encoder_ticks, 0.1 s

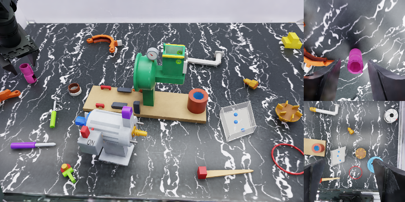R joints 6 70 93 -66 2 5, 289 -276 336, 74 3 -67, 3 -100 0, 91. L joints 10 110 79 -37 -19 -34, 402 414 63, 32 38 -87, 75 -66 -1, 51. Camera -104 -8 483, 67 5 -74, 6 -100 -2
2116,2848,3110,1297,2072,2100,91,2167,3298,2948,1632,1832,1659,51

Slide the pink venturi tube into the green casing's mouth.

2116,2848,3110,1297,2072,2100,91,2170,3300,2938,1649,1846,1673,50
